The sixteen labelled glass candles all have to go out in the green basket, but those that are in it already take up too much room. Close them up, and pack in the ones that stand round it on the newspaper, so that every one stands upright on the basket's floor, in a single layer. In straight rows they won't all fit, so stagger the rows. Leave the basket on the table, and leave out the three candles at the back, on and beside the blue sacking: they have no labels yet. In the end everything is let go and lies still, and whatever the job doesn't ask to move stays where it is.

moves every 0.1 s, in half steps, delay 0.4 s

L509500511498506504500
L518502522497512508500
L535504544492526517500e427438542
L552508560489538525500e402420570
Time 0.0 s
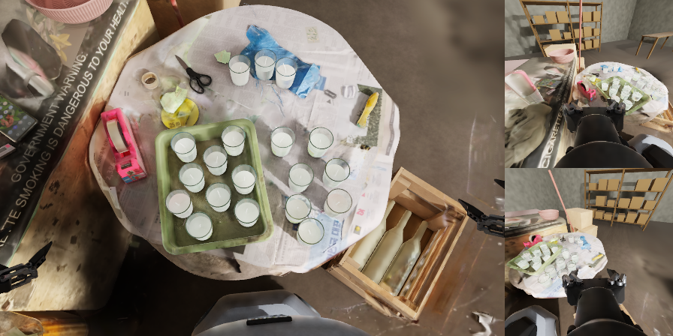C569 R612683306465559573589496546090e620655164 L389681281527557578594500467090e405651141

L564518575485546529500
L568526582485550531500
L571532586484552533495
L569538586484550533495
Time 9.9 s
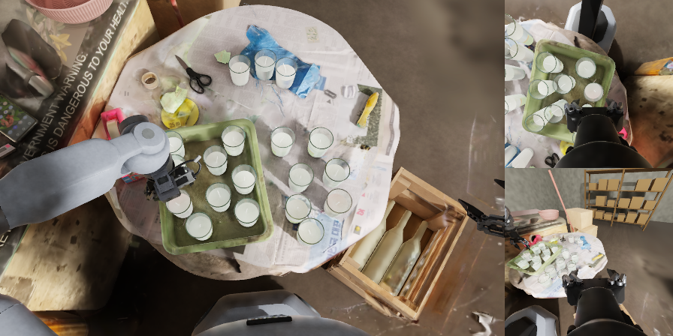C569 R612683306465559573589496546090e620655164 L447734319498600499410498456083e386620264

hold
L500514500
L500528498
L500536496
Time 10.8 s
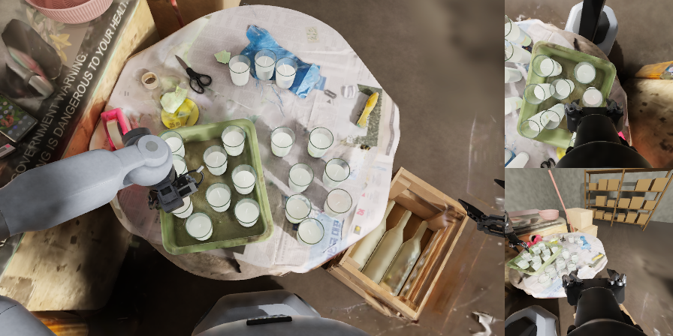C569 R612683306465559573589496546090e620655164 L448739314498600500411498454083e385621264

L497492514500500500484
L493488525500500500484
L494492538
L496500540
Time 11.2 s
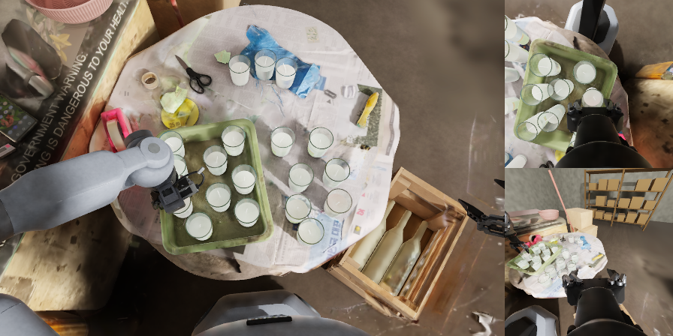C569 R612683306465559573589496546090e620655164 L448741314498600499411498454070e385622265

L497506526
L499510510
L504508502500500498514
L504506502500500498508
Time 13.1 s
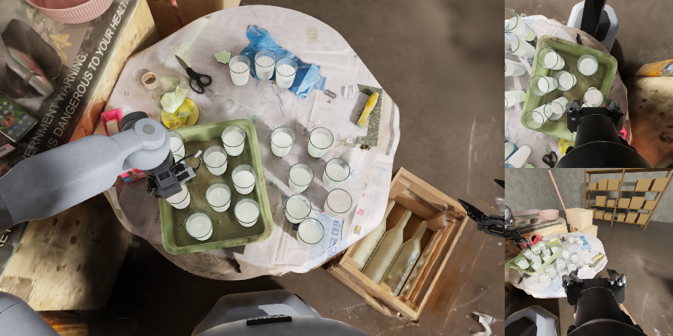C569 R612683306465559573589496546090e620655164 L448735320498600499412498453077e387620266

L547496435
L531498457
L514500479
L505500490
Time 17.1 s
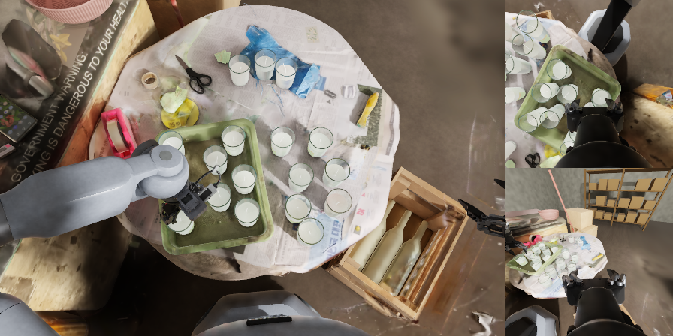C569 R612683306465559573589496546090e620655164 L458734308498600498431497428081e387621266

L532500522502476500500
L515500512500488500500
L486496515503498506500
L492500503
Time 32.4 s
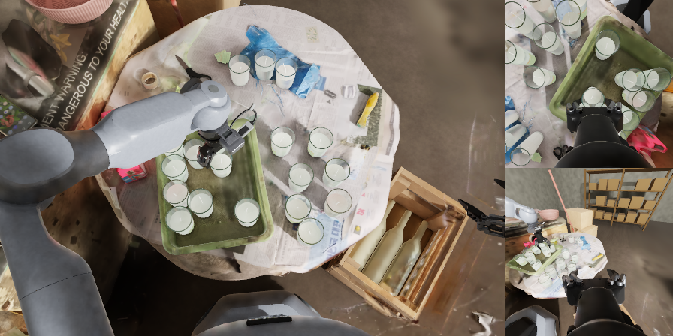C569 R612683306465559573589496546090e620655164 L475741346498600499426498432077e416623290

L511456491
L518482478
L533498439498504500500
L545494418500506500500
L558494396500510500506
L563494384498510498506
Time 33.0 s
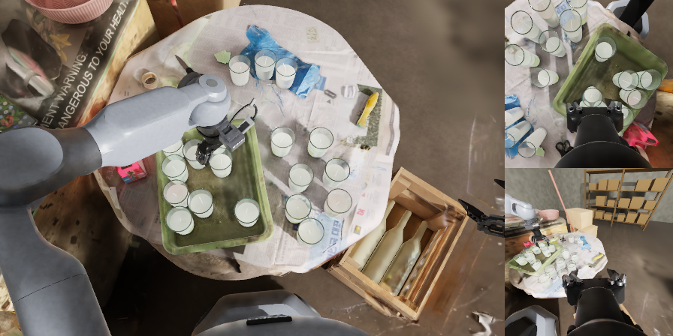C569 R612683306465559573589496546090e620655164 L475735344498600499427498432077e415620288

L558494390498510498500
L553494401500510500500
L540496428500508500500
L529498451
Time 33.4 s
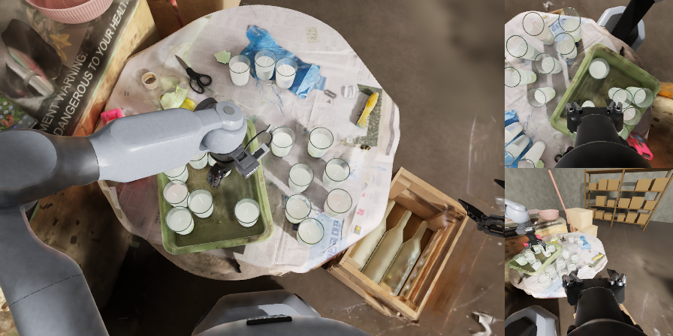C569 R612683306465559573589496546090e620655164 L484735327498600499424498435080e414618288

L512498479
L507498491
hold
hold
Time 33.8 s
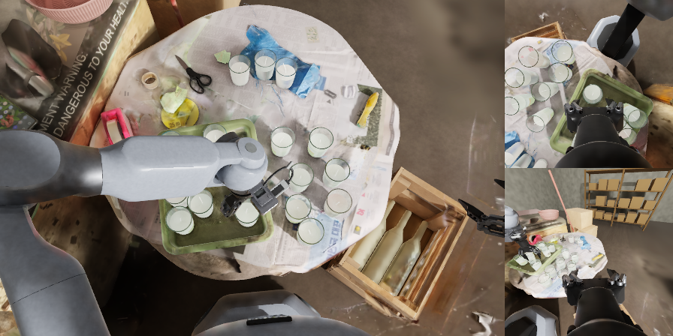C569 R612683306465559573589496546090e620655164 L493734310498600499421498439083e416617288

hold
L502512500
L502528500
L498536498
L496536498
L498524500500500500470
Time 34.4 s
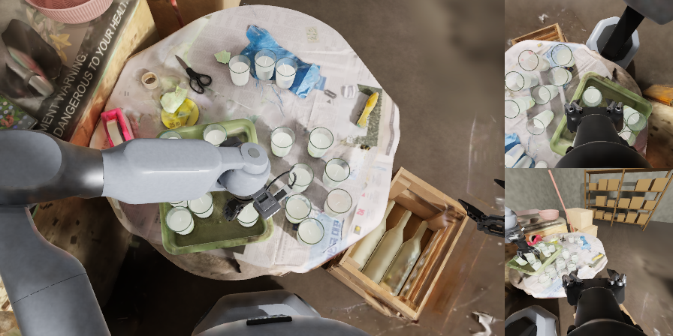C569 R612683306465559573589496546090e620655164 L494734308498600499421498439083e416617289

L498514500500500500470
L496502502500500502479
L496496502500500502484
L479492494500500500484
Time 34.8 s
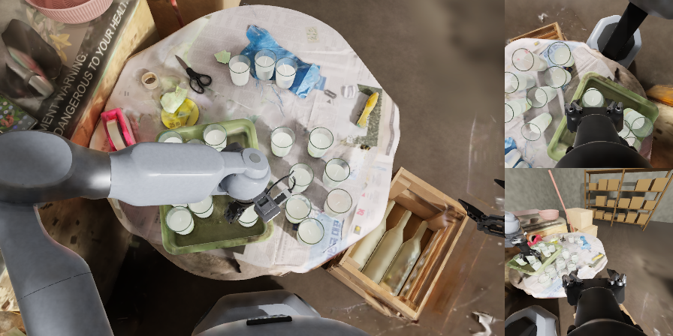C569 R612683306465559573589496546090e620655164 L495740308499600499421498439078e418620290

L463488486500500500484
L442490478
L433494471
L425498466
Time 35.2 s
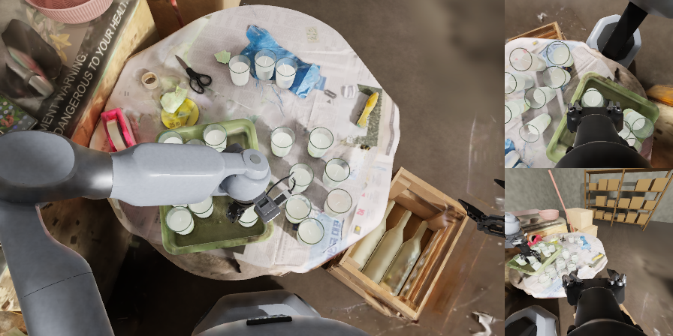C569 R612683306465559573589496546090e620655164 L494741308499600499421498439069e417621289

L427498464
L435498469
L442500474
L458502481
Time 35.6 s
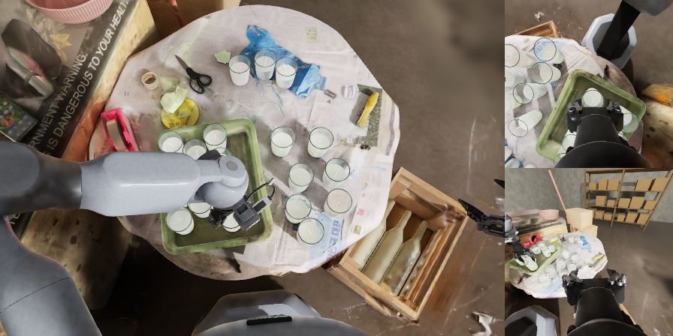C569 R612683306465559573589496546090e620655164 L484739304498600499421498439069e408618284

L471506487
L485508494
L492510497
L498508498500500500514
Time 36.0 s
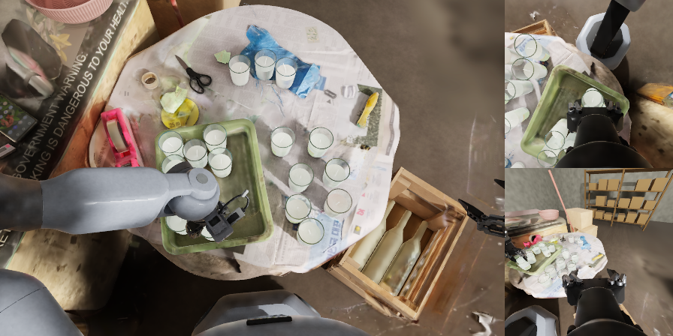C569 R612683306465559573589496546090e620655164 L470739297498600499421498439069e397616275

L498506500500500500508
L498504500500500500506
hold
hold
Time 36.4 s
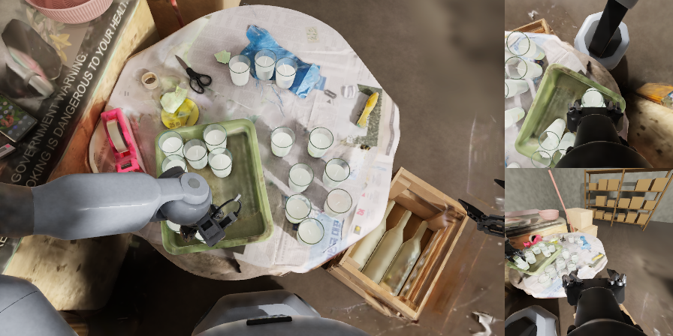C569 R612683306465559573589496546090e620655164 L467741296498600499421498439070e395616273

hold
L498474500
L498448500
L517452508
L531470511502502500500
L561474515500506500500
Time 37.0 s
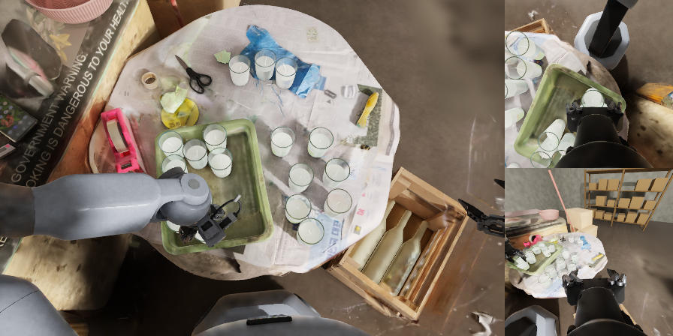C569 R612683306465559573589496546090e620655164 L467741296498600499421498439078e395616273

L584466523500508500500
L605468531502510500505
L613474532502510498505
L619486533502510498505
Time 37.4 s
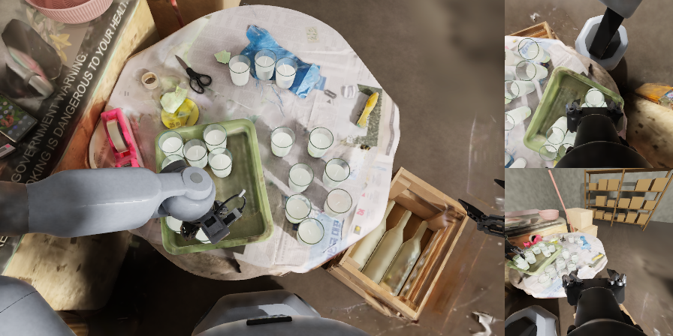C569 R612683306465559573589496546090e620655164 L471733296498600498420497440078e397613274

L617494533500508500500
L617508531500508500500
L617516533500508500500
L608526528500508500500e591556534
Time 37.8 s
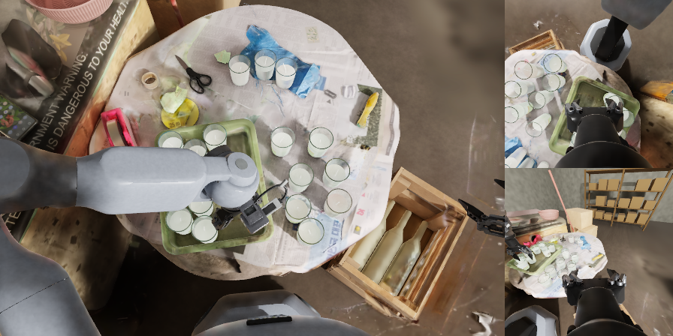C569 R612683306465559573589496546090e620655164 L492728302498600499416498445082e413612285

L599530529500506498500e580564525
L573526516498504498500
L549518513
L521508508e516526504
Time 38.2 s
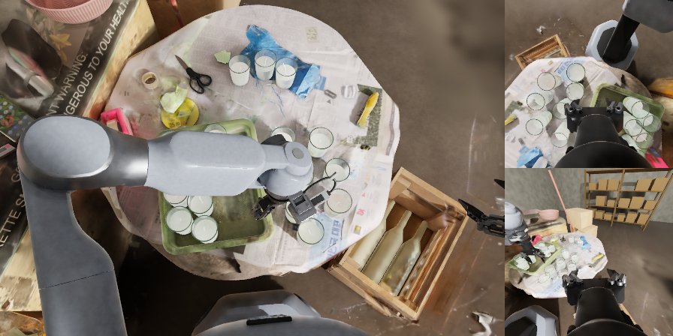C569 R612683306465559573589496546090e620655164 L513730307498600499413497450083e432615294

L506502501e500520502
hold
hold
hold
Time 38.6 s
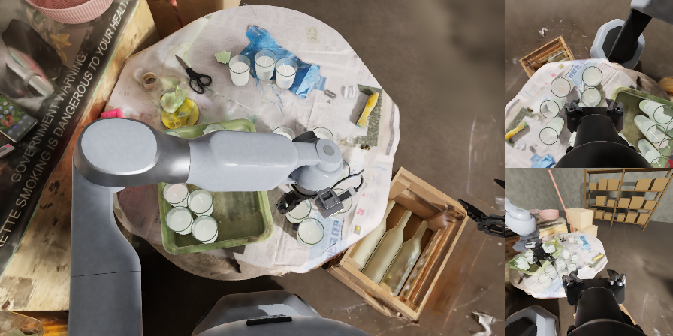C569 R612683306465559573589496546090e620655164 L528735311498600499411498454083e445625298

hold
L500514500
L500528502
L498534502
L500534500e498542500
L500524500500502500469e494540499
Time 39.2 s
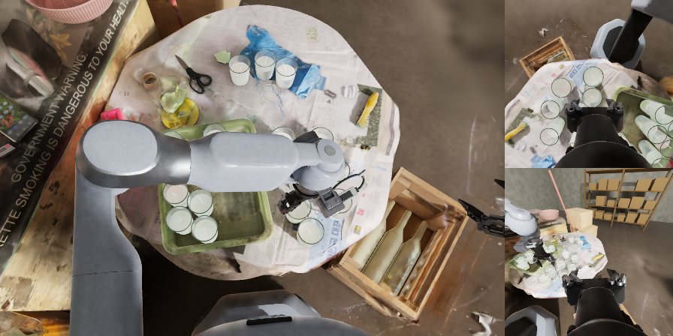C569 R612683306465559573589496546090e620655164 L529735311498600499412498453083e445627298

L503514494498500500469
L502500500500500500478
L502498500500500500485
L502484500500500500485
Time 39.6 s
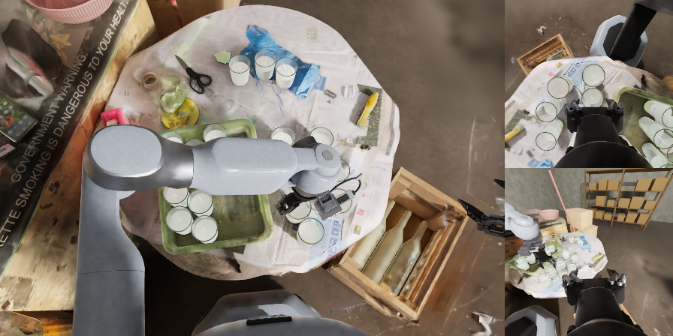C569 R612683306465559573589496546090e620655164 L528741311498600500411498454079e445632298

L502468500500500500485
L504436502e486474498
L502416504e482462498
L506404505
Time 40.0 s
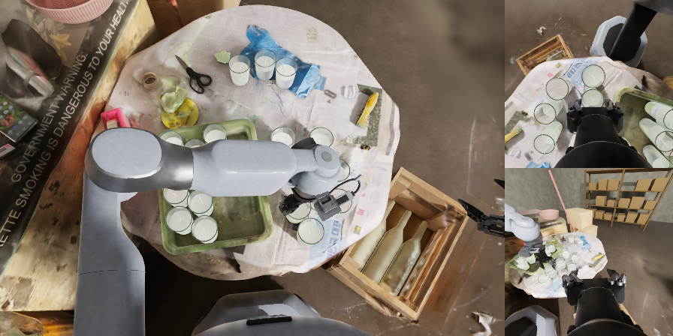C569 R612683306465559573589496546090e620655164 L528742311498600499411498454069e445634298

L506402505
L489424511
L472444515502504498490
L435468523500510500490e446452482
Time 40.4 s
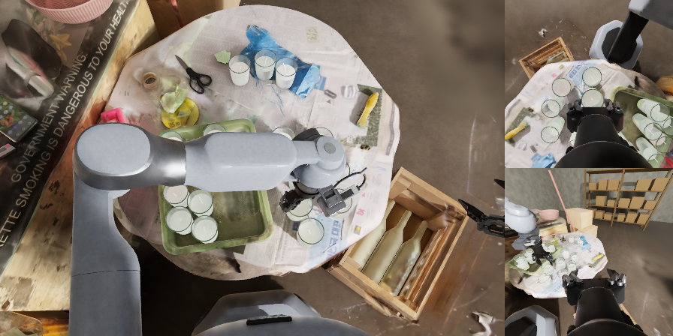C569 R612683306465559573589496546090e620655164 L528730310497600498411497454069e442629297

L414478531500512498490e430450474
L385488542502512500490
L375490541502514500490
L373494541502514500490
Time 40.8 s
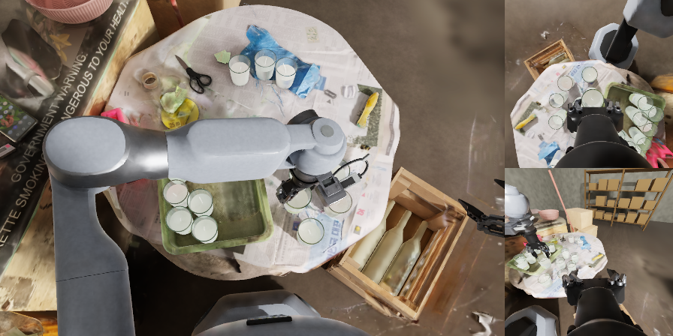C569 R612683306465559573589496546090e620655164 L524716312498600498410498456069e436621295

L375496541500514500490e423470453
L375502541500516500490e431472452
L370502544502514502490
L381506541500512502490
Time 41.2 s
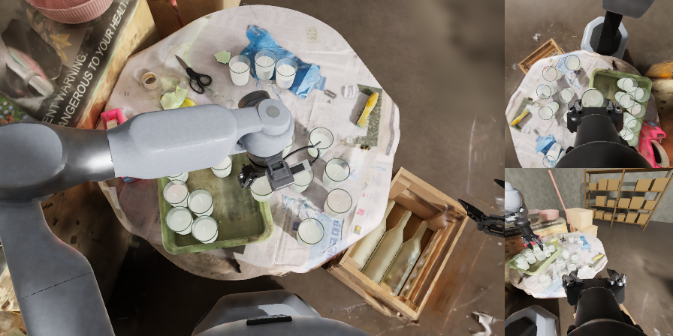C569 R612683306465559573589496546090e620655164 L501714320498600499406498466069e419614289

L395508537500510500490
L427506528502506498490
L450504519500504500490
L481502508e497494494
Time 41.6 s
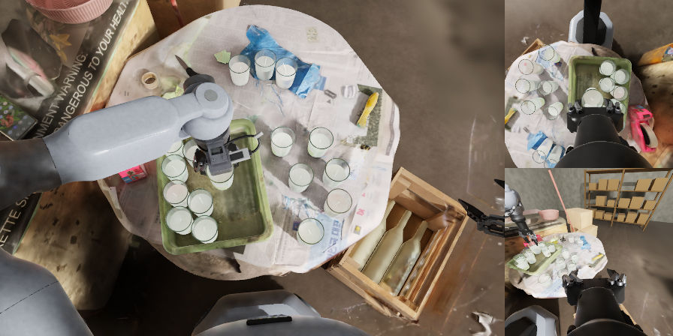C569 R612683306465559573589496546090e620655164 L475715328498600499403498477069e404611280

L493500505
L500496502
L502494502
L502496502
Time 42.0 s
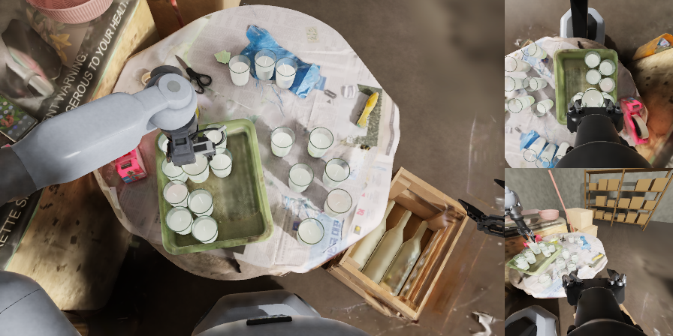C569 R612683306465559573589496546090e620655164 L461716332498600499402498482069e397613275

L502496502
hold
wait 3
L500524498
L500546496
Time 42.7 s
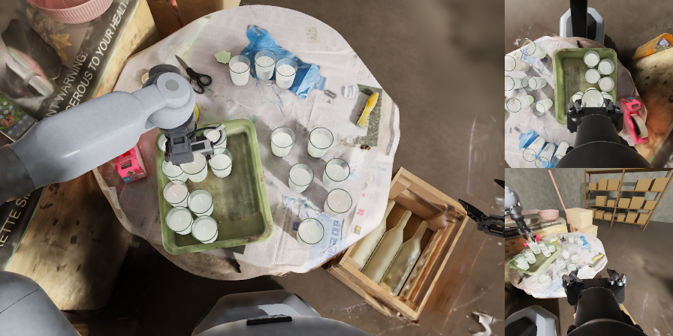C569 R612683306465559573589496546090e620655164 L461716333498600499402498483069e398612275

L499574492
L499586494
L499584494
L497576494
L498554498
L498538498
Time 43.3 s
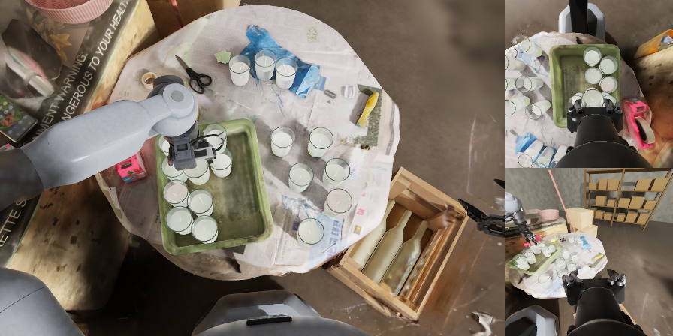C569 R612683306465559573589496546090e620655164 L461726333498600500401498483069e398616277

L500520500
L498514498
L498508500500500500514
L498506500500500500509
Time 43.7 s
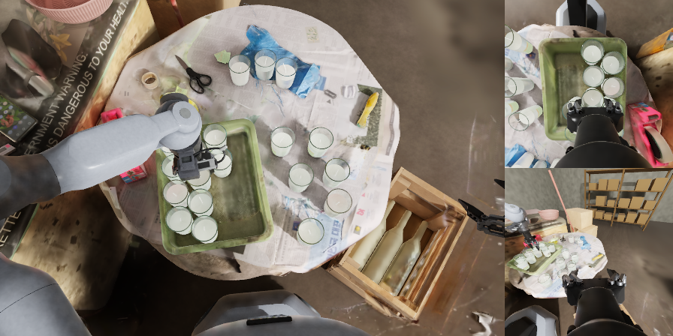C569 R612683306465559573589496546090e620655164 L461739332498600499402498483069e400623279

L500504498500500500507
L500504498
L498504498
L498504498
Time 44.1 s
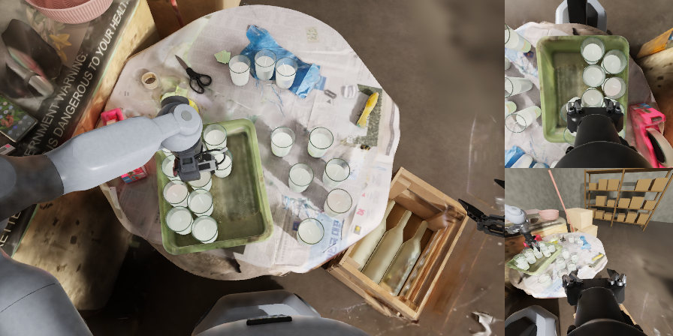C569 R612683306465559573589496546090e620655164 L461741333498600500402498483074e400624280

hold
hold
hold
R491500505500492496500 L500474498
R483500508499484490500 L500448500
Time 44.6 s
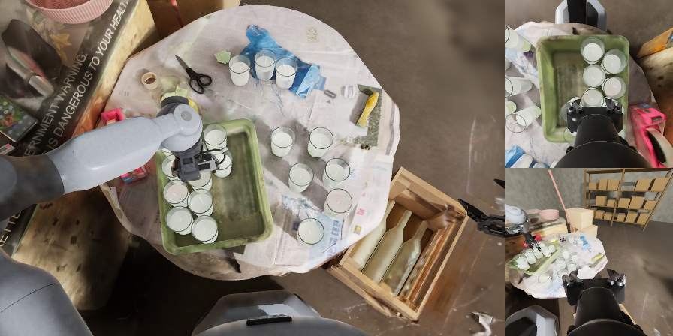C569 R612683306465559573589496546090e621655165 L461741333498600500402498483077e400624279

R466506518498466480500e550436542 L490442497502498500500
R455508527499452472500e566424563 L477454491
R444522530498440466500 L449446472500494500500
R440526534500436464500 L430428460500492500500
R438532538498434462495 L412420454502490500500
R438538538498434462495 L407422448500490500500
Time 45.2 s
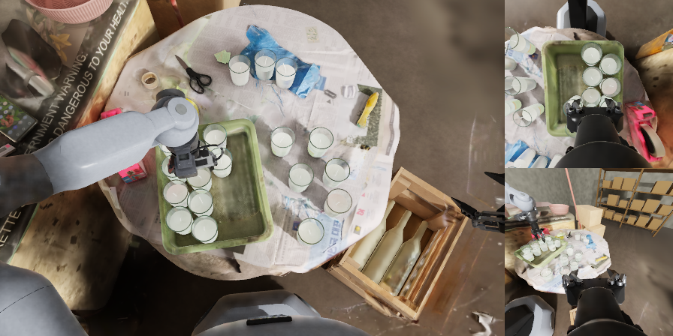C569 R608683308460561568581489557090e625650168 L460734332498600500402498482077e398621278

R436546537500434462495 L403436445500490500500
R438554536500436462500 L405448446502490500500
R436562535498434464500 L413466448500490498500
R436570535496434463500 L423478453500490498500
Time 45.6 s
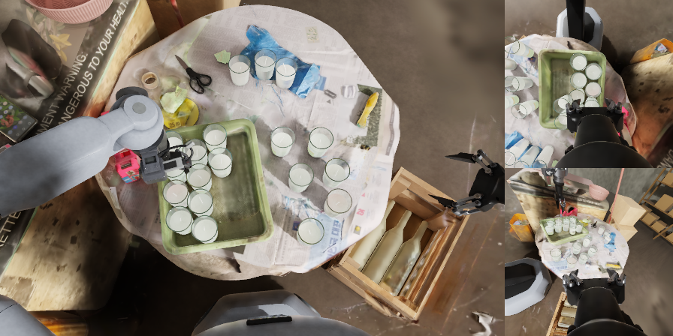C569 R595688315452574547542473587089e639639190 L447721325498600500403498476077e387615264

R436580535498434462500 L443488468500492500500e478500439
R436586535498434462500 L464494478e490492463
R436596533496434461500 L483496490
R438602534498434462500 L494500495
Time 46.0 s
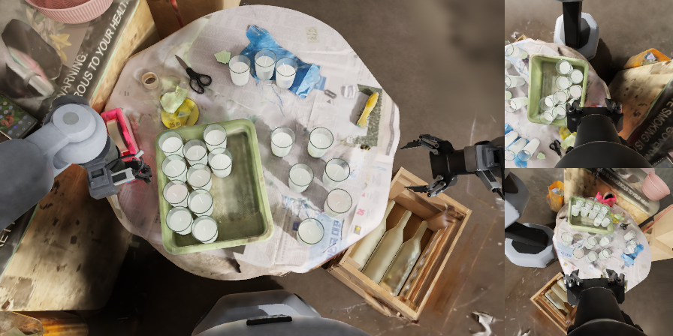C569 R580700325460589522481469593084e644633225 L425710313498600499405498468077e374614242

R442602530498440466500
R449598527497446470500
R466572518496464477500e432490589 Le504484502
R477550510498478486500e447482561 Le506480503
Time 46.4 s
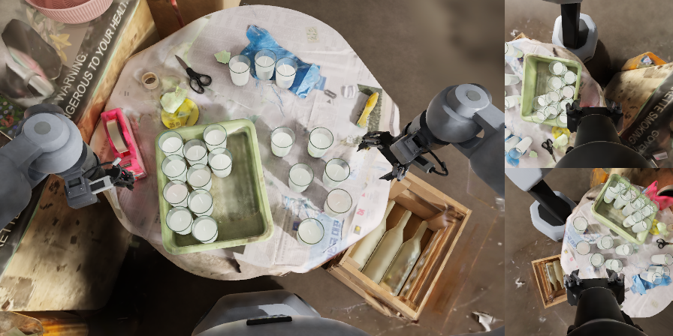C569 R568715332477597508437479575084e638631254 L418709309498600499406498466077e371614234

R497520510501490490500
R502506504
R504498504
hold
